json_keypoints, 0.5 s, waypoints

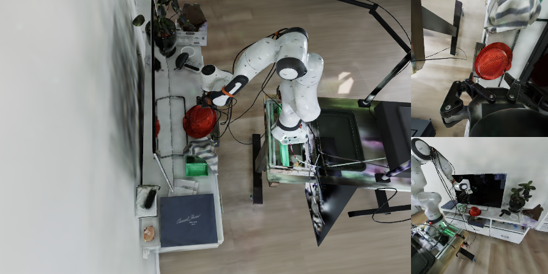R 452 -102 444, -2 -5 -100, 95 31 -3, 87. Camera 410 802 1783, 3 -46 -89, -100 -8 1
{"arm": {"points": [454.1, -95.6, 563.6, 400.9, -118.3, 445.6, 502.8, -85.4, 442.0]}}

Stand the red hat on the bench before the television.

{"arm": {"points": [430.3, -86.9, 578.0, 379.0, -103.1, 458.1, 481.3, -71.4, 457.8]}}
